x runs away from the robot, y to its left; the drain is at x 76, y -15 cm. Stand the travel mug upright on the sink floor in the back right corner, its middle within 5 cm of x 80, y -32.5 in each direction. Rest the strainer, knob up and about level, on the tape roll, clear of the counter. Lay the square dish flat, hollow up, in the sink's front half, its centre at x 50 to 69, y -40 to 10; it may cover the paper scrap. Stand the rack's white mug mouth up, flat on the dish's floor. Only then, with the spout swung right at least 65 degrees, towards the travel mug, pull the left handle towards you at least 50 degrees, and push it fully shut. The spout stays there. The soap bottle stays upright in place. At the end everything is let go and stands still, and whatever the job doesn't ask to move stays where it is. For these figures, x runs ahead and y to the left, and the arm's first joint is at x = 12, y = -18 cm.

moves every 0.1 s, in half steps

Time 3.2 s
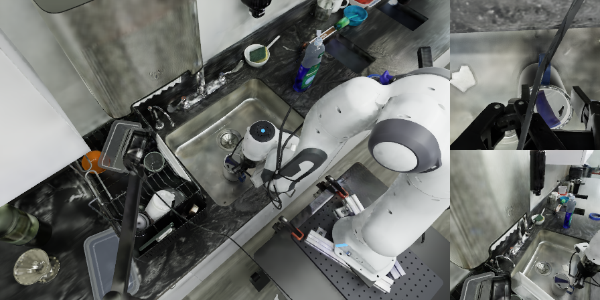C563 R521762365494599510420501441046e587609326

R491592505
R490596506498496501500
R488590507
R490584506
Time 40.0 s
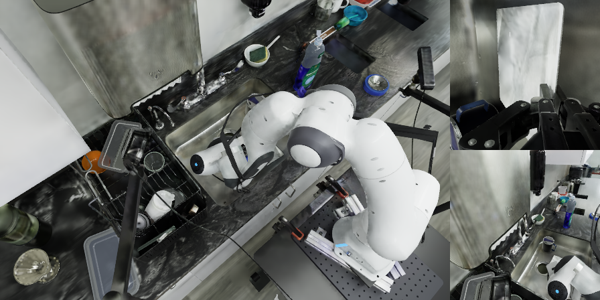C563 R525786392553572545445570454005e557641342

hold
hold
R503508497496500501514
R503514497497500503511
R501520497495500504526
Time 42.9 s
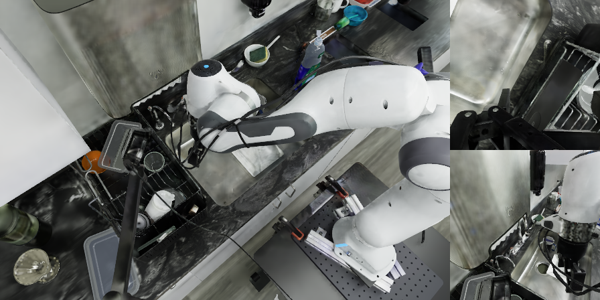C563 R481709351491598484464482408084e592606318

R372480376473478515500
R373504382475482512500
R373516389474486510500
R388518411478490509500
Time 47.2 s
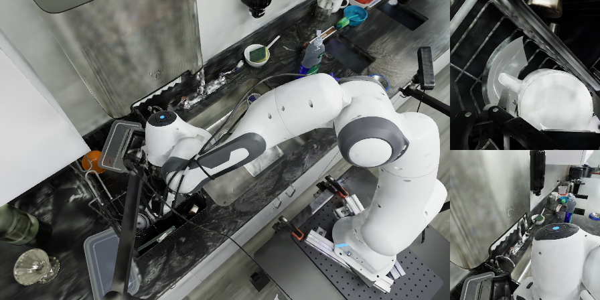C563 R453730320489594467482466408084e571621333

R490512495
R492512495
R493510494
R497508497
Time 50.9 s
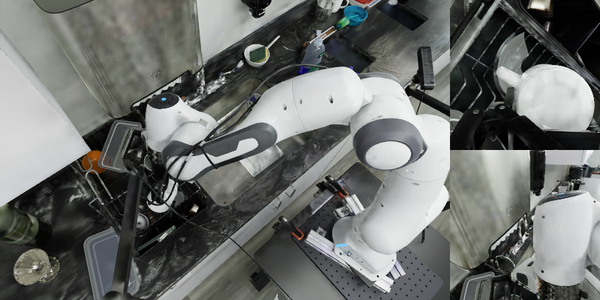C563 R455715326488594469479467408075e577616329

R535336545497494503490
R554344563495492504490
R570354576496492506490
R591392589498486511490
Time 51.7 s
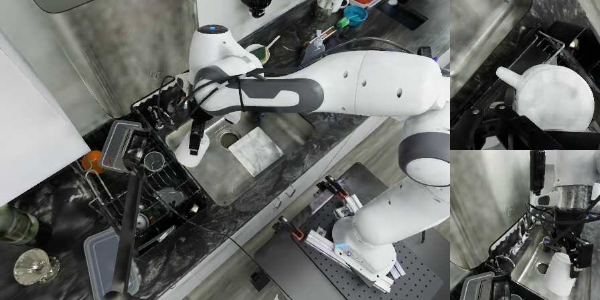C563 R483693355484593467493466406075e595605318

R624548582509468529490
R612558583510468532490
R604566584513466534490
R591578580514464535490
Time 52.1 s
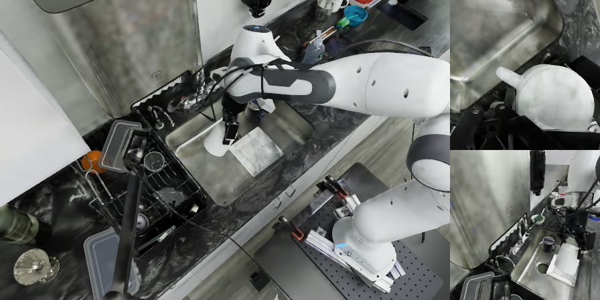C563 R503706370477592467511469405075e600603315

R580588578513462538490
R566602575513460538490
R552612574512460541490
R537624574512458541490
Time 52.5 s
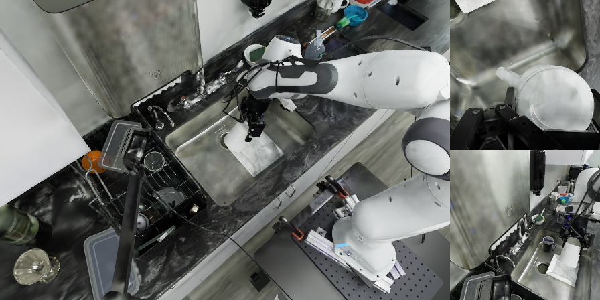C563 R517721380470590468529477407075e601604319

R526634573510458541490
R519640572510458541490
R514644574509460539490
R507644568508464538490
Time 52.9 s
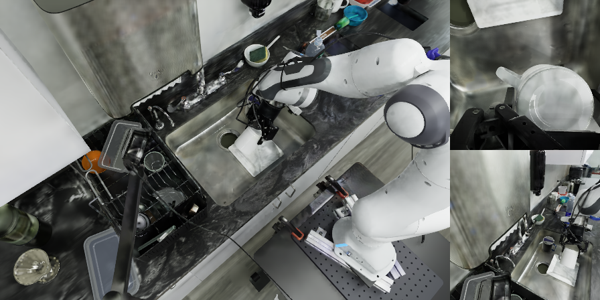C563 R528746390462586465552488415075e602611339

R496642568507468534490
R485638560505476530490
R476638554505482524490
R470618544504488520490
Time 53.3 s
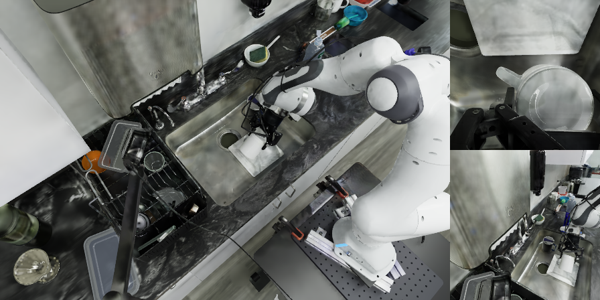C563 R533768396458582462561495421075e603623356

R467598536503490514490
R465558531502492512490
R466524528504494509490
R469502525505494509490
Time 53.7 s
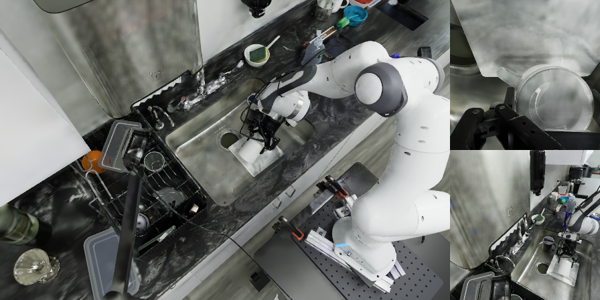C563 R532779397456581461562496422075e602632365

R472492522505494507490
R473490519505494507490
R474490516505494507490
R476492511502496506490
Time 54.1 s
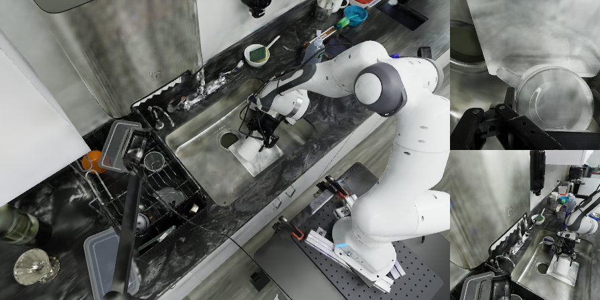C563 R530778399455581463563499422075e602632365

R483496505
R489500500
R495502498
hold
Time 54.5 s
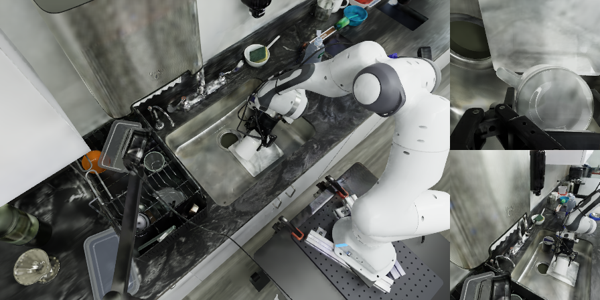C563 R529778400455581462564500423075e602633365

hold
hold
hold
hold
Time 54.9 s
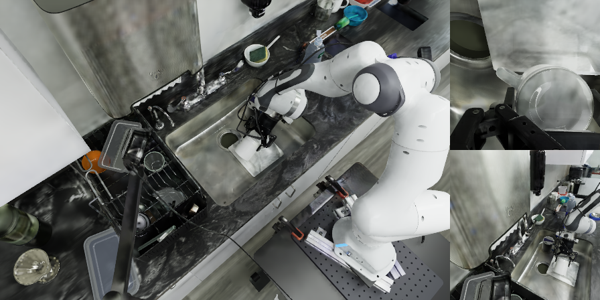C563 R528778400454580462564500423075e602633366

hold
R504498499
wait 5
R504510500
R508522503499500503490
R514530508498504501490
R517538511500506500490
R516540513503510497490
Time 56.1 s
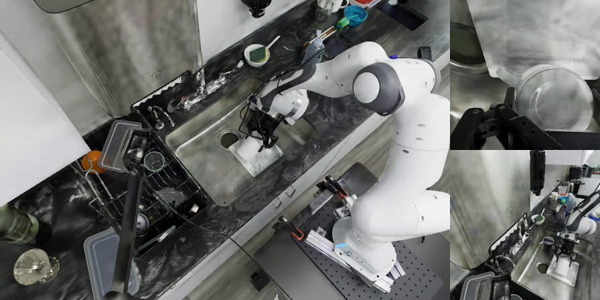C563 R531780400454580461563499422075e603635367

R514538518507512495490
R511536517510514492490
R512536515511516489490
R517536511512516487490
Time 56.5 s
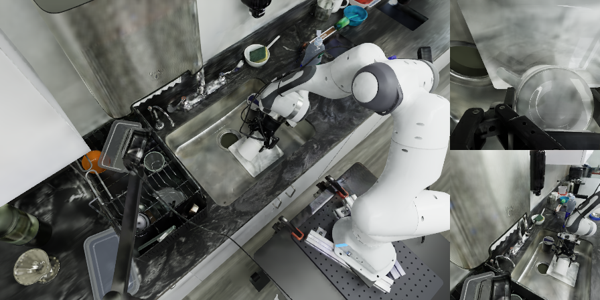C563 R532783402453581466558499419075e603636368

R523542510512518482490
R526544507514520480490
R529546504514522475490
R532544498513524473490
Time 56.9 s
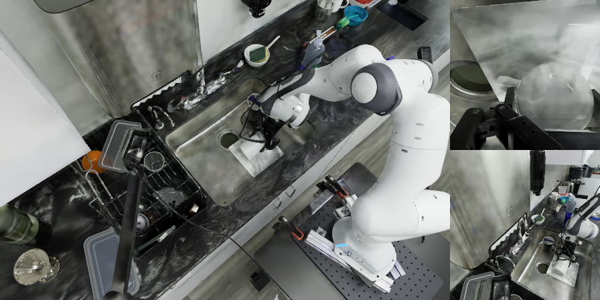C563 R535787404455585473551500414075e602636368

R533542496513524473490
R534536493513526473490
R534532493513526473490
R528522494509520479490
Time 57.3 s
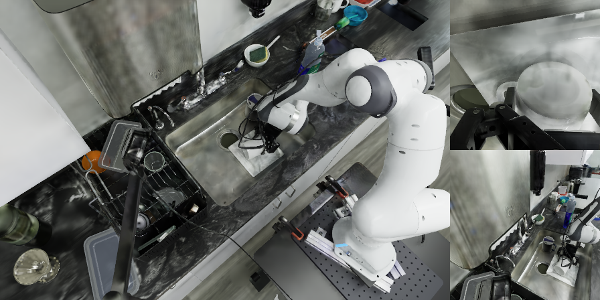C563 R538791404461590482541500409075e598636367

R523516493506514483490
R521516494504508488490
R521516494505506490490
R521516494503506490490
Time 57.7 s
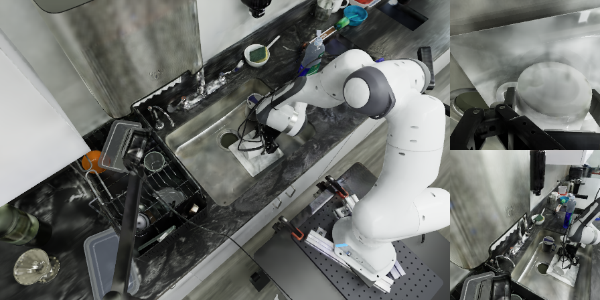C563 R538791404463591484539500408075e597635366

R521516494503506490490
R519516495503504492490
R519516495503504492490
R519516495502502493490
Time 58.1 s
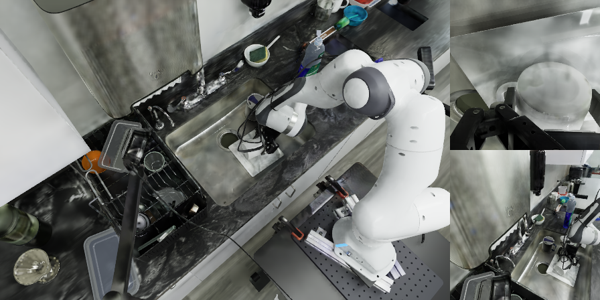C563 R538791404463592485538500407075e596635365

R519516495502502493490
R517516495502502493490
R517516495502502493514
R517516495502502493510
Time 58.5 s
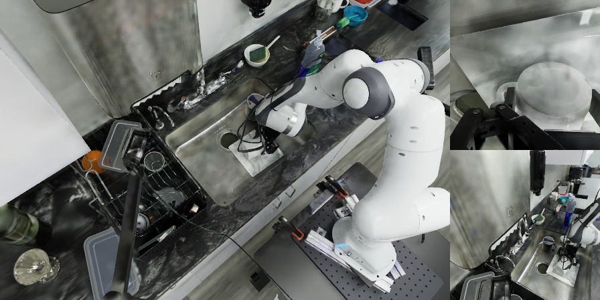C563 R538791404464592485538500407077e596635365

R517516495502502495510
R516514496502502495505
R504508499
R496504500
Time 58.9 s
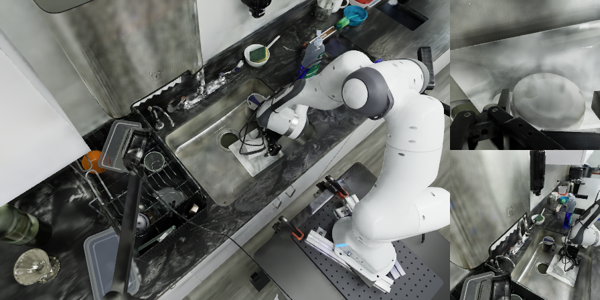C563 R541793403466593486537500407085e596635365

R494502500
R494500502
hold
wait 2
R493498503506500487500
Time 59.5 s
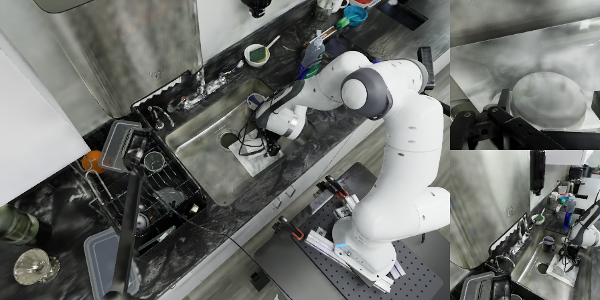C563 R541793403467593486537500407085e594635364

R487494501511500474500
R480490499516500459500
R470478495522498451500
R466472496525498447500
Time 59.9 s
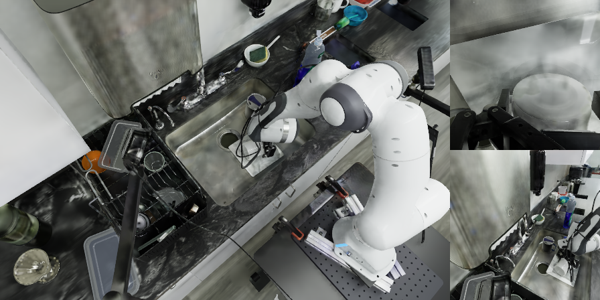C563 R539794403487599494537499407085e579634356

R468470495525500447500
R479474495522502446500
R491480499520502447500
R501490508519504445500
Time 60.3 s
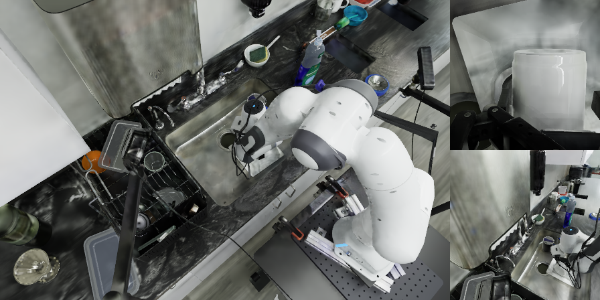C563 R534790401510599505538501407085e560633337

R505500513521504444500
R507508517522502442500
R507512519522502442500
R505512517522502442500
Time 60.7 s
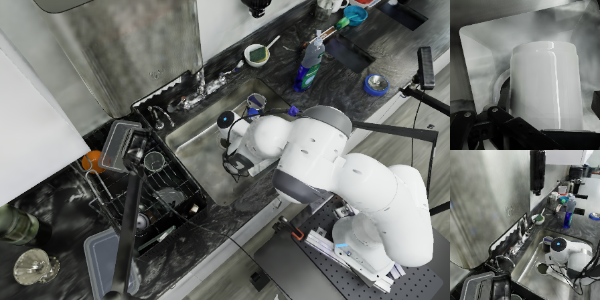C563 R534789400540590516537500407085e547642321

R505510519524502441500
R505510519524502441500
R503508518524502439500
R503508518522502442500
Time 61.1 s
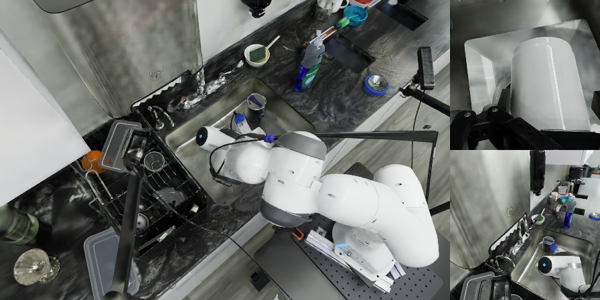C563 R535789400561576524537500407085e540654313

R500508517522502446500
R500508517515502462500
R500508517510502477500
R503502514504502488500
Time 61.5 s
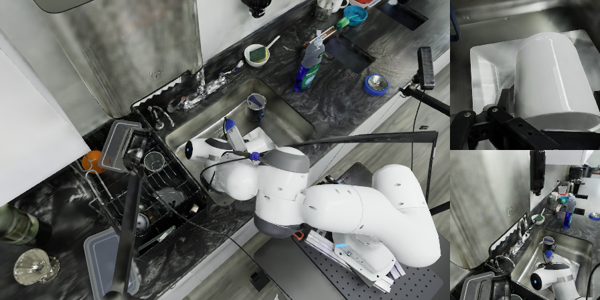C563 R534791401575559532538501408085e535668310

R506496510502504493500
R506492504500504494500
R505492502498504494500
R504498500
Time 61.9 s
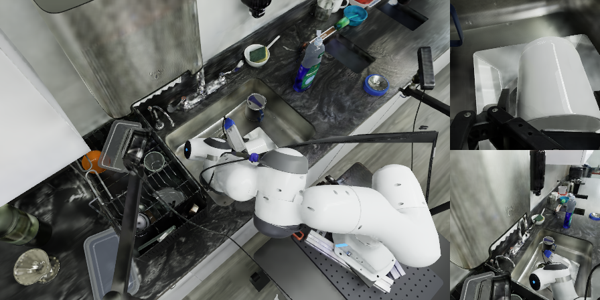C563 R534789402576557531537501407085e535669310

R504502500
R504506500
R502506499
R499506498
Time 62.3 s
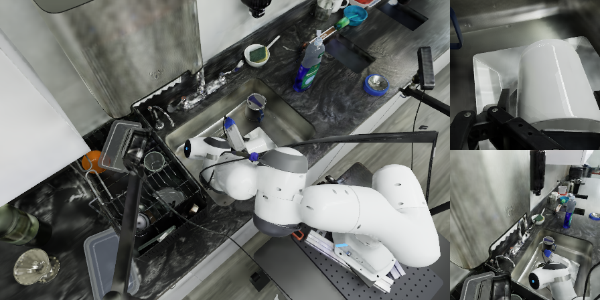C563 R535789403577556531537501407085e535670311

R499504496
R499502496
hold
hold
hold
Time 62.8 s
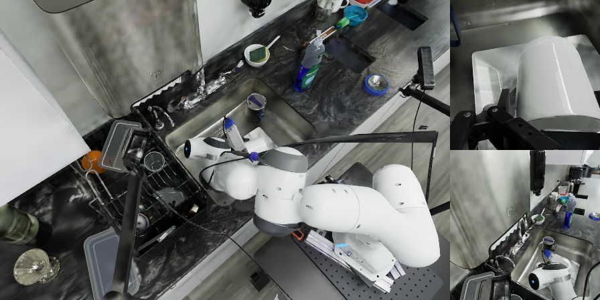C563 R535790402577556530537500407085e535670311

hold
R499498498501500502460
R499498498501500502460
R499498498501500502460
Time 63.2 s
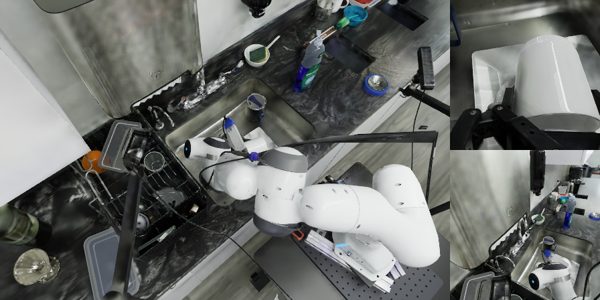C563 R535790402577556530537500407078e535670311

R499498498501500502460
R499498498501500502460
R499498498501500502460
hold
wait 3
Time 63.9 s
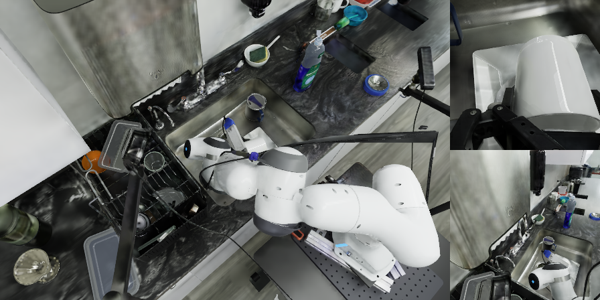C563 R534790402577556531537500407078e535669311

R502486499494498513490
R501472497486496525490
R503458497478494537490
R505444492472494543490
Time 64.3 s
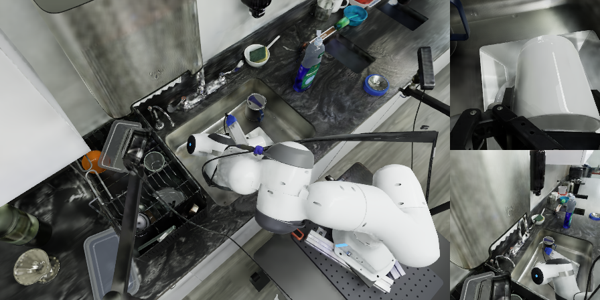C563 R533788404568566531541501409078e537661312

R510444487467496547490
R512450480464496551490
R511464479464496551490
R510476477464494551490
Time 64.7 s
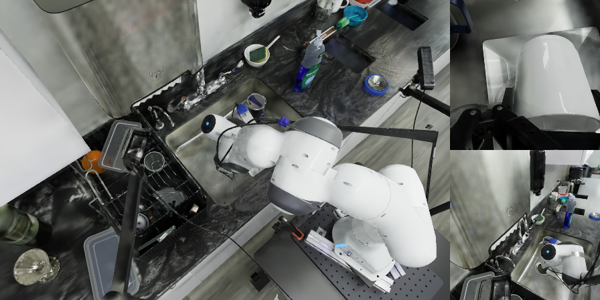C563 R533782404552582523543498410078e544645317

R509484479465494552490
R508490482466492552490
R508494486468492551490
R509494490468492551490
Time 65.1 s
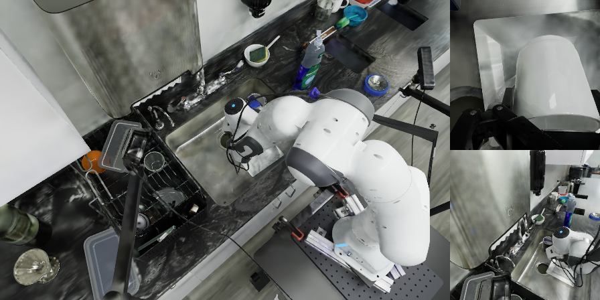C563 R534782401525596508548494413078e558632330

R507496491470492550490
R509498495471492552490
R507498495471490552490
R509500496473490551490
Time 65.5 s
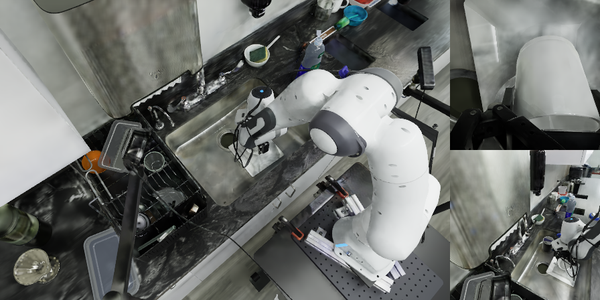C563 R534782400499600492553494416078e572627343

R507502497472490550490
R507504497472492550490
R503508492472492550490
R500512489468490551490
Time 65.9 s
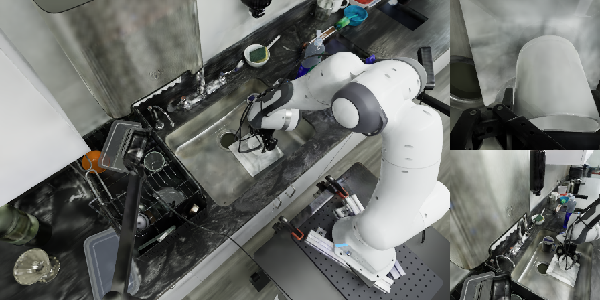C563 R536781400476595479558497419078e586626353

R496524491471492548490
R492536495472492545490
R483546500480496531490
R477552502486498520490
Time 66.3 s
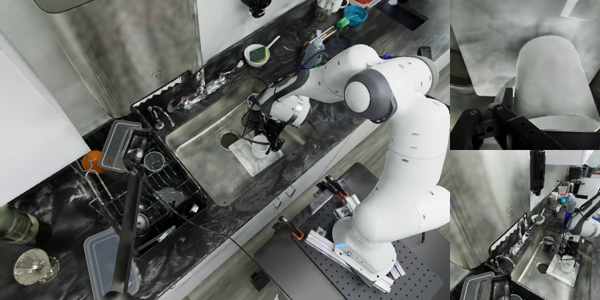C563 R539783399462587469561499421078e595630361

R474544504491500514490
R472530500494500511490
R477520502495500508490
R484518502494502507490
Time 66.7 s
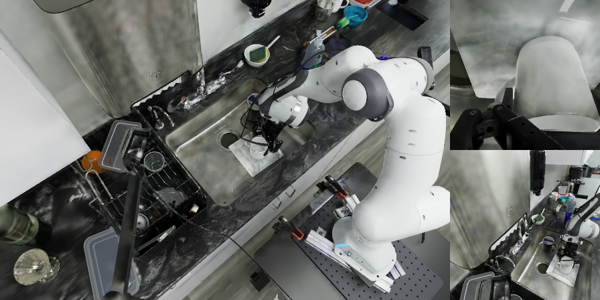C563 R537785398460586468562499422078e595632363

R488520502494502507490
R488520502494502507490
R491518504496502506490
R496518501
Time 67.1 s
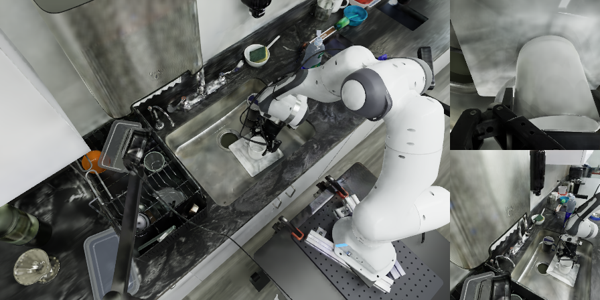C563 R535785399457584466561500421078e595633364

R501518502
R504518500
R504518500
R504518500
R504518500
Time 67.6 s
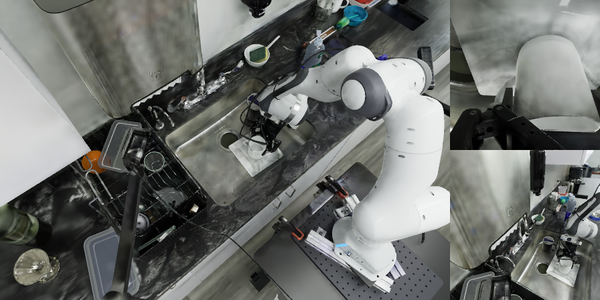C563 R535785399456583466561500421078e595634364

R504518500499498498514
R504518500499498498507
R504518500501498497507
R506516500
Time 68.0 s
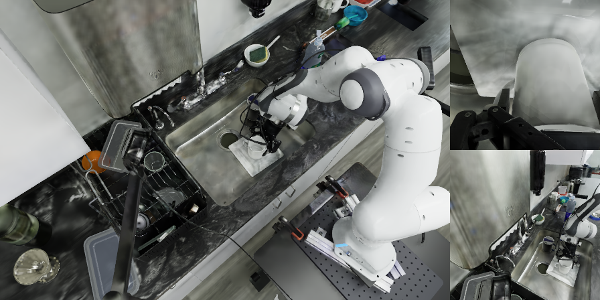C563 R535787399456583465561499421084e595635365

R506508500
R505498502
R503494501
R502494499
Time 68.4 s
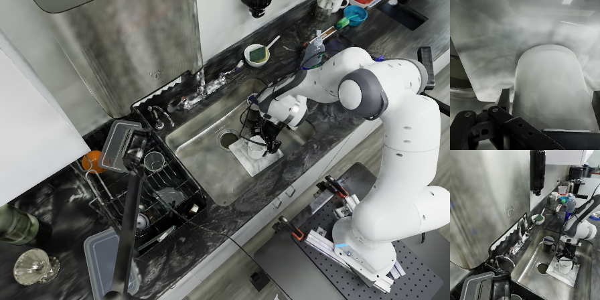C563 R535789399457583466562500421084e595636366

R502494499
R504492499
R504492499
R504468499
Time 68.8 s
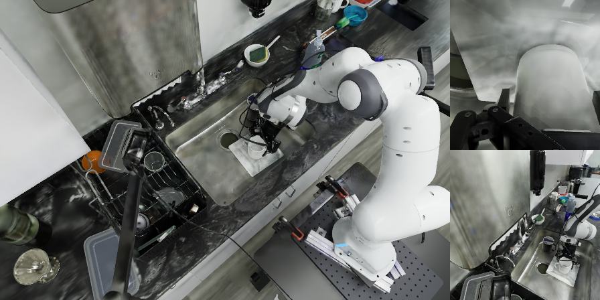C563 R535788399457584466562500422084e595635365

R505446496
R504410494
R506382487
R494362490504500494500
